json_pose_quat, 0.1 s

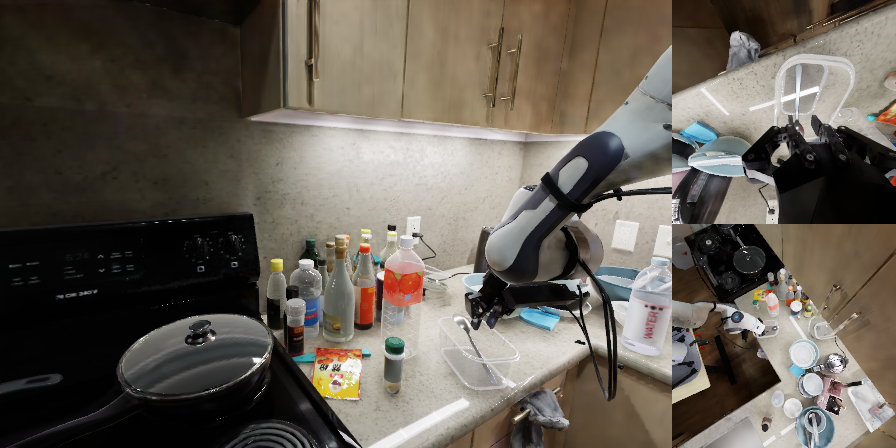R 658 -140 116, 32 -7 -94, 22 98 0, 37. Camera 172 475 490, 89 -42 -20, -42 -91 2
{"arm": {"position": [0.658, -0.140, 0.116], "rotation": [0.165, 0.108, 0.980, -0.019], "gripper": 0.037}}

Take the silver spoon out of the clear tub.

{"arm": {"position": [0.674, -0.144, 0.088], "rotation": [0.169, 0.108, 0.980, -0.020]}}
